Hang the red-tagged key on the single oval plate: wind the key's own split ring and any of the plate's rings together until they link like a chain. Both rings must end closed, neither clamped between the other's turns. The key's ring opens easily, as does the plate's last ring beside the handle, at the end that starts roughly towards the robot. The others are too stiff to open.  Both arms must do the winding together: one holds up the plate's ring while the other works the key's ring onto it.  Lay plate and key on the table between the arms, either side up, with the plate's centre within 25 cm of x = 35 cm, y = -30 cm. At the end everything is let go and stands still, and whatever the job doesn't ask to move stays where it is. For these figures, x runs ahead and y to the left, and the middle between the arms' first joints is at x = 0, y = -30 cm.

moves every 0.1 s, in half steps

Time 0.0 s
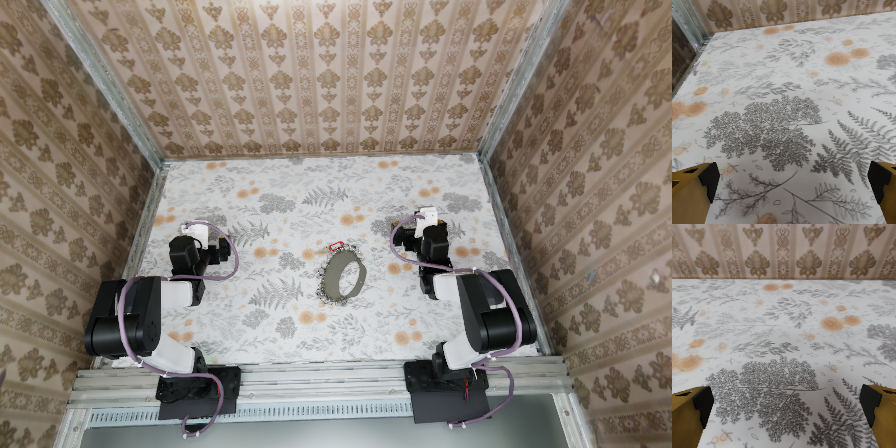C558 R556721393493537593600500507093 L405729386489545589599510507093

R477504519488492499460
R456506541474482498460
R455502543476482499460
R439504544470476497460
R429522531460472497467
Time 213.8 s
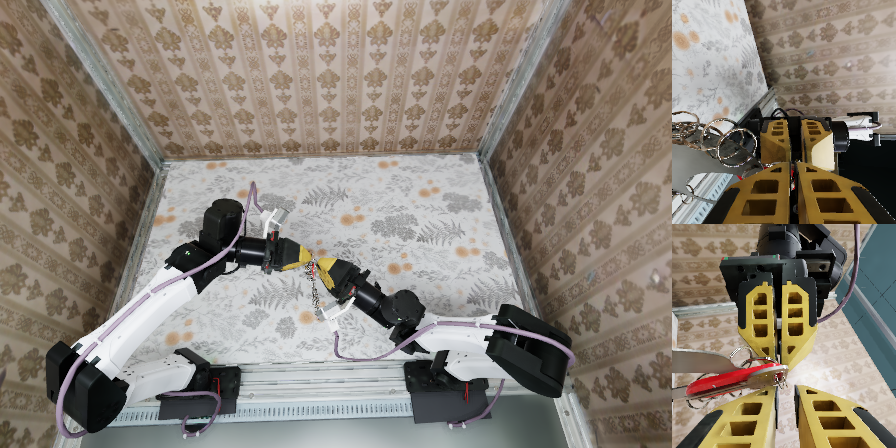C558 R491673338421467551529406484012 L487674339596527500527405483003

R500506502 L500496502
R498506500 L500496502
R502506500 L502496502
R505504497 L502496502
R510506494
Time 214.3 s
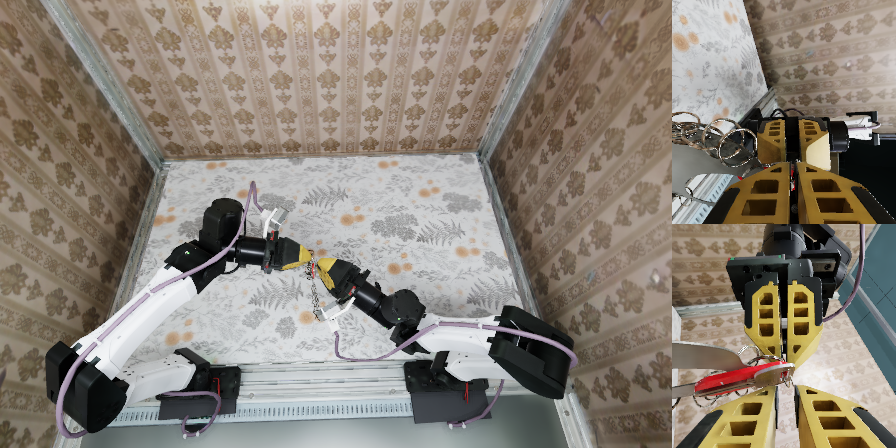C558 R491673338420468551528405484012 L487673339596527501527405483003

R514508491
R519516490
R521522488
R521526488
R516526491
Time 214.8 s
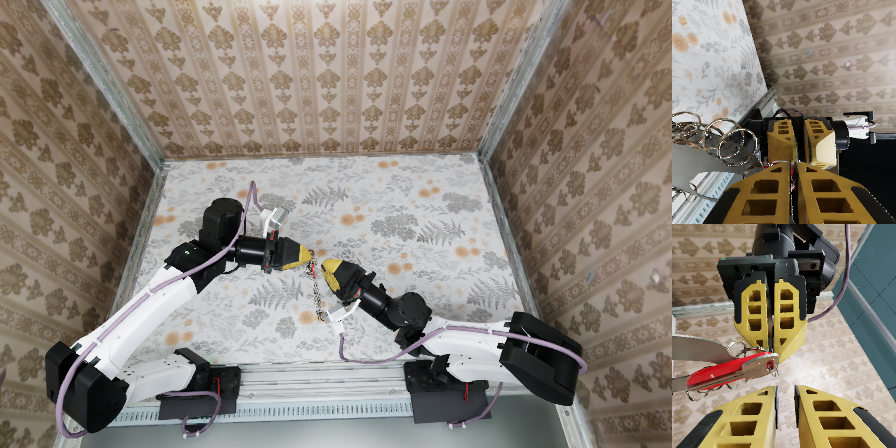C558 R494672336421466551530406483012 L487673339596527501527405482003

R514530491
R514532491
R515534489497500495500
R512530492
R508526494
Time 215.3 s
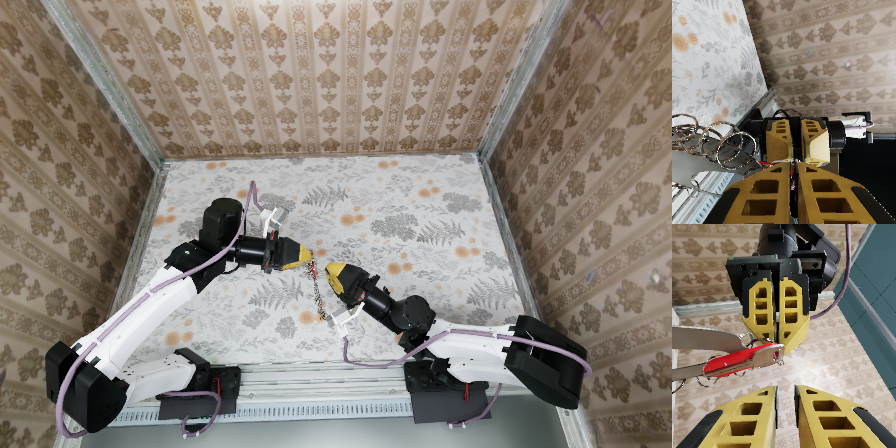C558 R495674335421467551529406484012 L487673339596527501527405482003

R505520495
R505518495
R505518495
R505518495
R505514495
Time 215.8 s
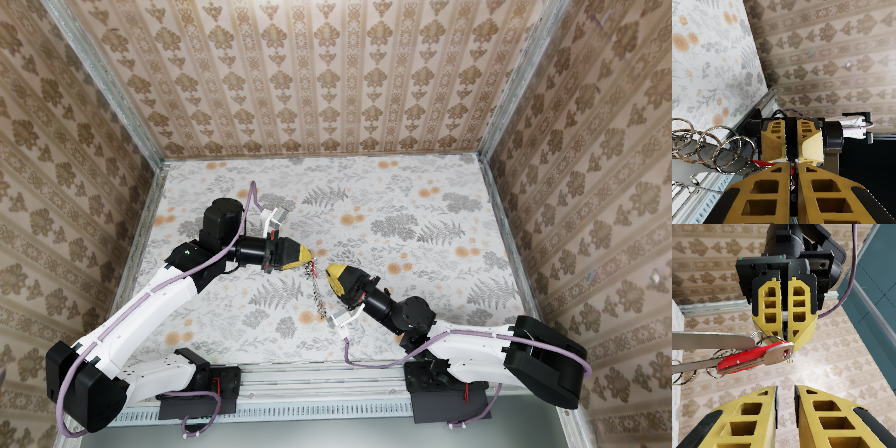C558 R496675335420468551528405485012 L487673339596527501527405483003

R505504497
R503496497
R502494498
R502494498
R504494501
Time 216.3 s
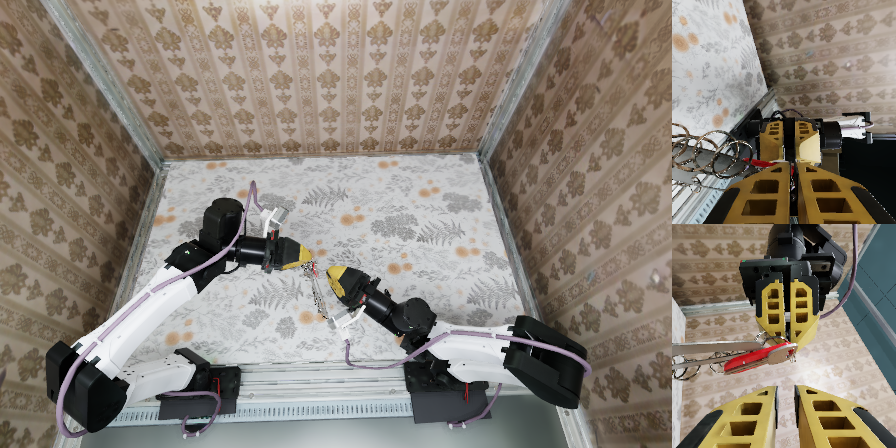C558 R496676335420468551528405485012 L487673339596527501527405482003

hold
hold
hold
hold
hold
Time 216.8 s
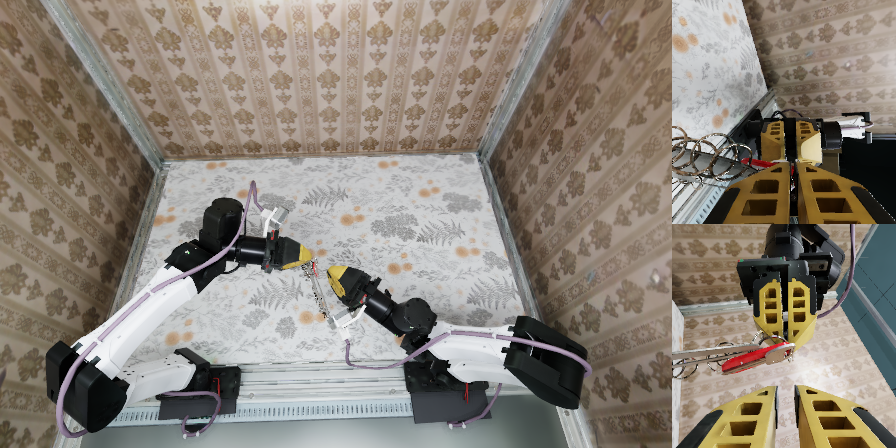C558 R496676335420468551529405484012 L487673339596527501527405482003

hold
hold
hold
hold
hold
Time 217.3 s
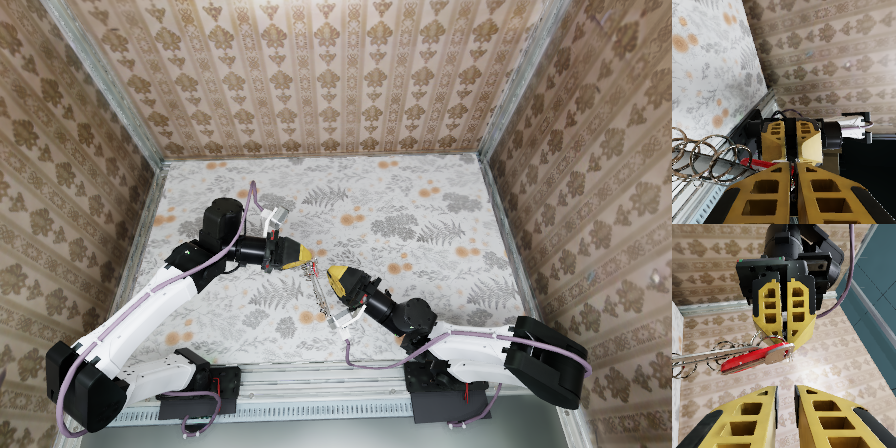C558 R496676335420467551529405484012 L487673339596527501527405482003

hold
hold
hold
hold
hold
hold
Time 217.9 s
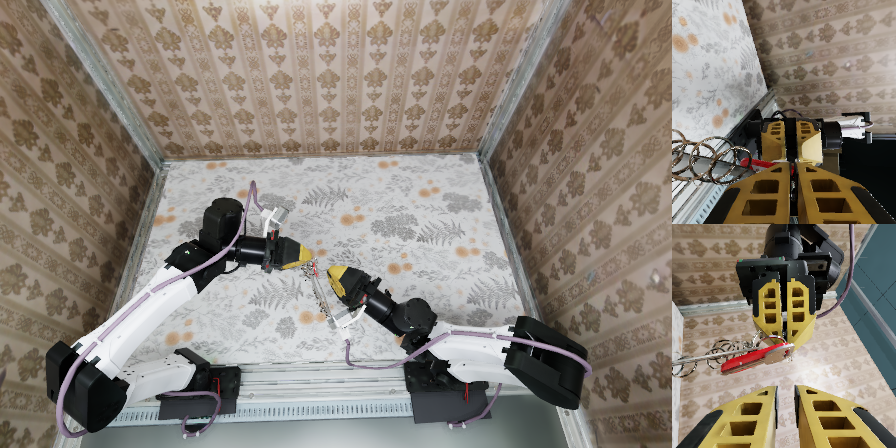C558 R496676335420468551529405484012 L487673339596527501527405482003

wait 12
R500500498488506506500 L498502500498498500498
R501496496477512511500
R503492495465516517500 L500502500496494499498
R506490499461520520500 L500498502498490498498
R508488508456524521500 L500496502497486497498
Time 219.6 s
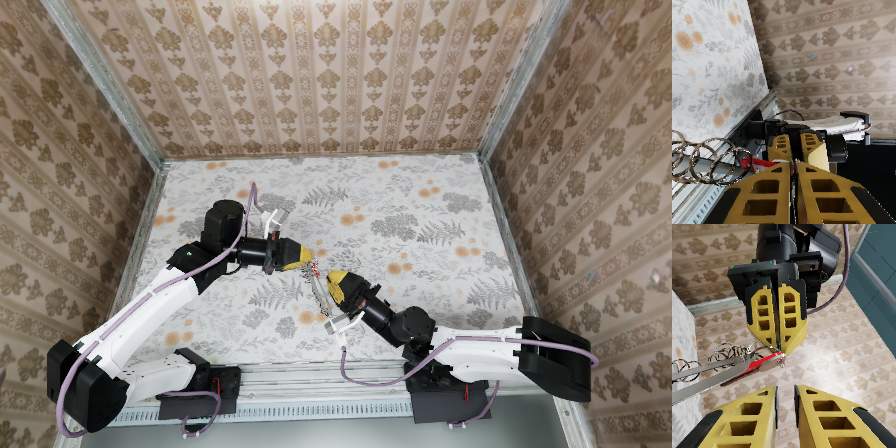C558 R496676332425471559533406496012 L488675340596528502528405487003

R506484510456526523500 L498490500498484498498
R508484510454526524500 L496482499499482496498
R508484510454526524500 L496478501499480494498
R510486510454526524500 L497482503497476493498
R508486508452526524500 L497484503497474495498
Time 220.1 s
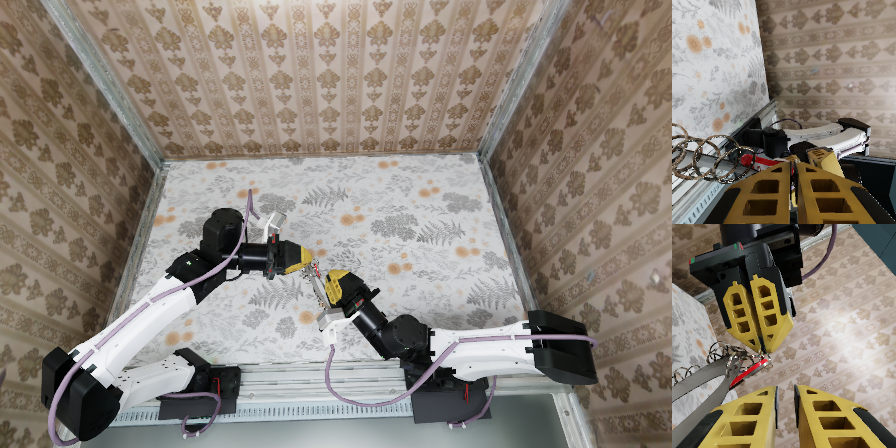C558 R497674332437480575545412515012 L488676340595529511529404495003

R507490506452526524500 L497482505495472495498
R505492503452526524500 L496480509495470493498
R503496503452524524500 L495480511495468493498
R502502502452524522500 L495482511495468493498
R500506502452524522500 L493480513497466493498
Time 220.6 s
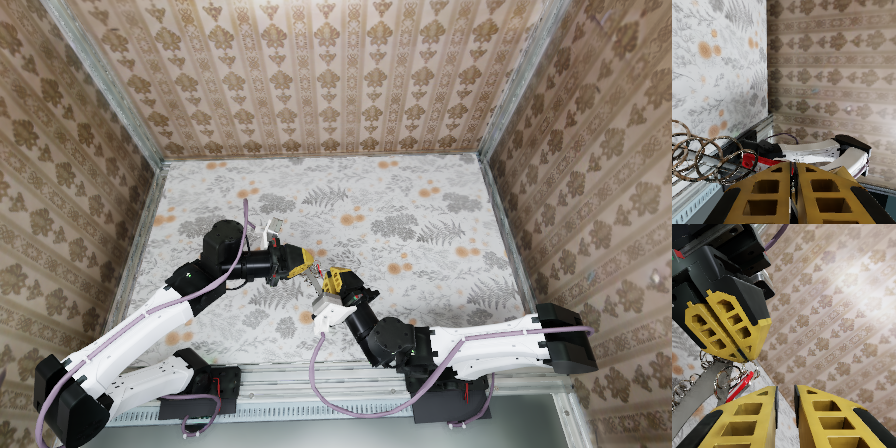C558 R497670332451494587562427530012 L488677340592530523529405506003

R496510501452522520500 L493478513497466493499
R494516501453522518500 L493478515498466491499
R494520499451522516500 L493478515498466491499
R495524497452522514500 L490478516498468491499
R497528497452522514500 L490476516498468491499
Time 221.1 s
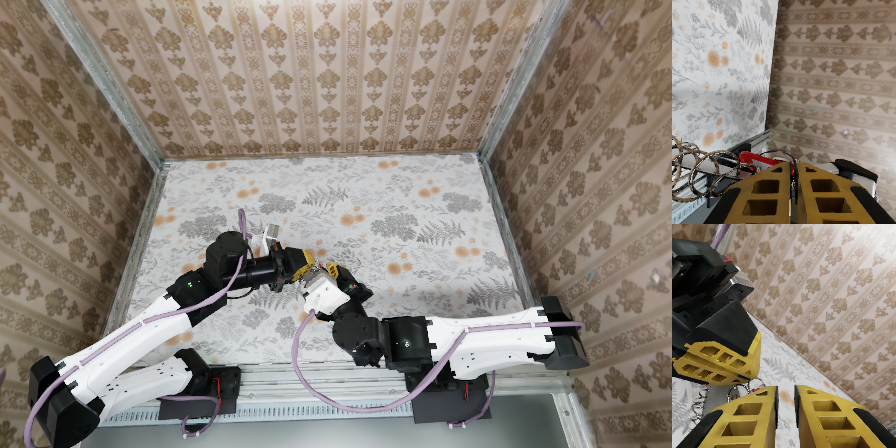C558 R495668333462514591576449540012 L489678340588532536528405516003

R500532498454522512500 L488474516500470492499
R502532498454522512500 L489476514500472492499
R502530498454520512500 L489476512502476492499
R500526500452520514500 L489478512502478492499
R502528502452520514500 L490476510502480492499
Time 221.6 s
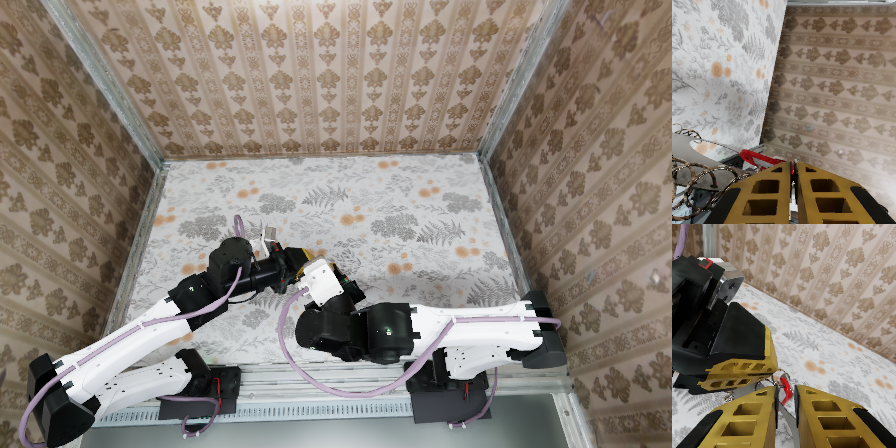C558 R493669333469534589586471541012 L489679341583533545525406523003

R501526504452520514500 L488476508504484493499
R500528502452520512500 L488474506506488493499
R498526500452518512500 L488474506506490493499
R494524499455518510500 L491476504506492493499
R496524499455518510500 L491476502505494495499
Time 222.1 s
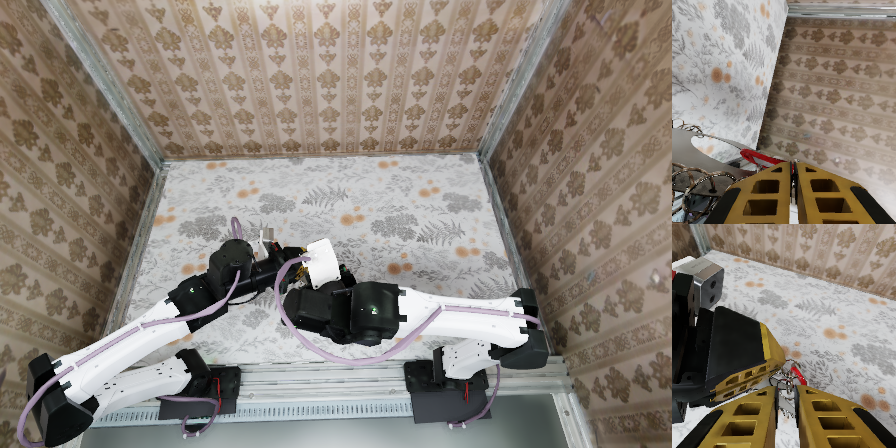C558 R491669334474554580593493535012 L488678342581532549523406525002

R497522497466512505500 L494478501507496495499
R501522494478508499500 L498484502505498497499
R504522493487504493500 L500490502
R501516496494502492500 L502494502
R500510498495502493500 L502494500
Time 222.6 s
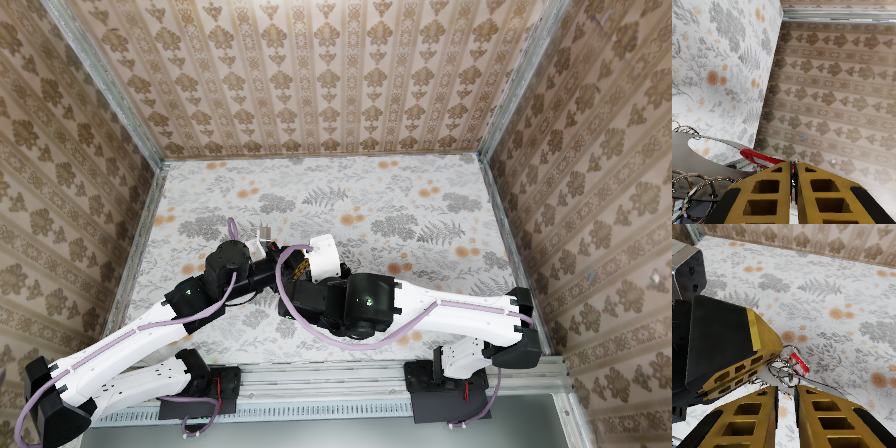C558 R492671333475561575595500531012 L487676342581531550521405524002

R498508500497500495500 L502494500
R498506500 L502494500
R500506500 L502494500
L502496500
L500496500
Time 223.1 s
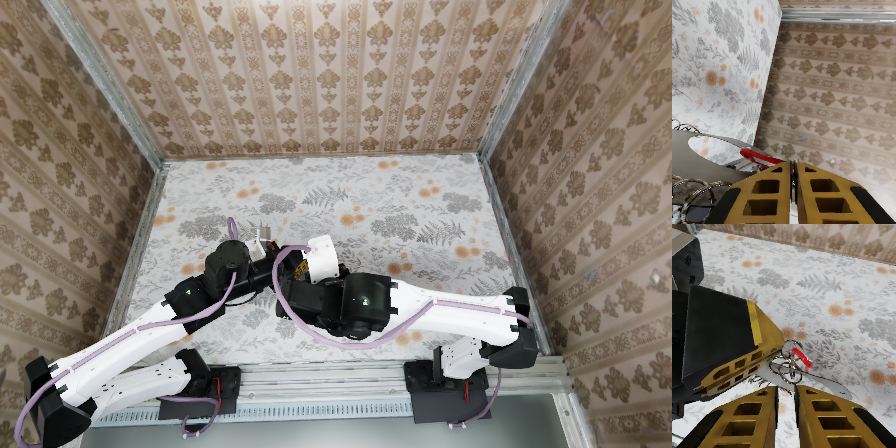C558 R491672333477563574595498531012 L487676342581530550521405523002

L500496500
hold
hold
hold
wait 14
R501502506499496504500
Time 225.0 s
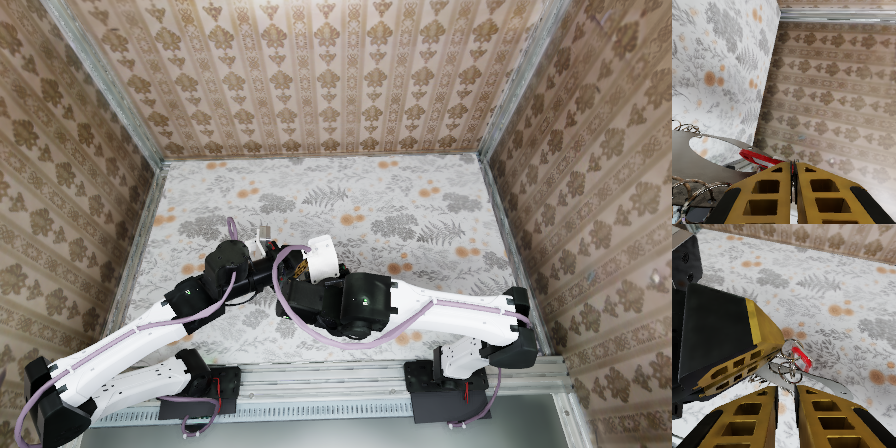C558 R491672333477563574595498531012 L488676342581530551521405523002

R502506511496492507500
R502506509496490509500
R501502506497486514500
R495496503496482518500
R495500505496484516500
